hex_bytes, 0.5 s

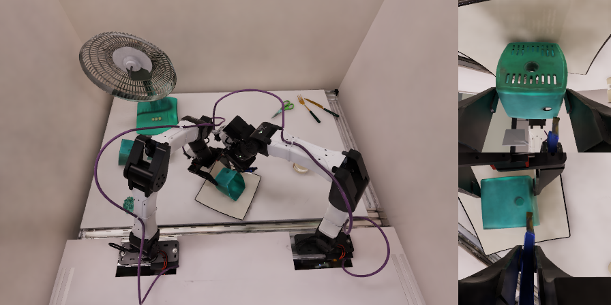R 37 802 461, -33 91 25, 61 0 80, 13. L -32 880 473, 35 90 -25, 57 0 82, 78. Camera 964, 0 84 55, 100 0 0

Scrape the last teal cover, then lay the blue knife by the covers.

7EC6367F88828016E7FFF800800800800800800562
